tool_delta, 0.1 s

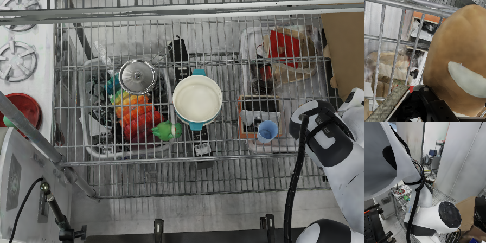R 325 1386 368, -21 95 23, -94 -14 -30, 50. Camera 1430, 0 96 27, 100 0 0

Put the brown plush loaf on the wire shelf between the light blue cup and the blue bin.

R502488524503499499461
